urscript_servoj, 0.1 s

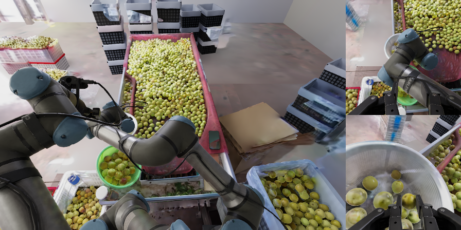R joints -35 -149 -46 -214 -72 173, 662 311 183, 63 34 -69, 70 -64 32, 28. L joints -46 -54 -110 -86 72 40, 372 308 577, 48 -1 -88, 0 -100 1, 45. Camera -81 -9 1083, 68 -2 -73, 0 -100 2
servoj([-0.6136, -2.6067, -0.7962, -3.7271, -1.2566, 3.0144]) # right
rq_move(173) # right
servoj([-0.8045, -0.9414, -1.9140, -1.5029, 1.2558, 0.7053]) # left
rq_move(125) # left

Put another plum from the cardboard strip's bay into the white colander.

servoj([-0.6304, -2.7129, -0.6535, -3.7636, -1.2679, 3.0017]) # right
rq_move(174) # right
